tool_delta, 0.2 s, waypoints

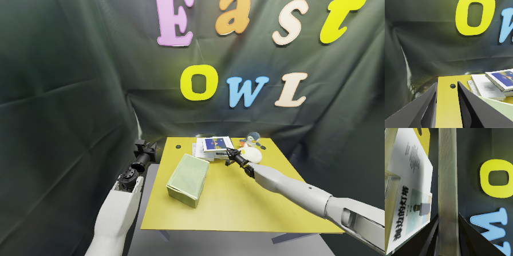R 275 651 560, -51 6 86, -4 -100 5, 29. L -226 450 424, 11 8 99, 99 0 -11, 35. Base. Camera 845, 0 61 79, 100 0 0

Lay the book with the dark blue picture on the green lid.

R540535482504504502471 L499500500501499500501 B500500500
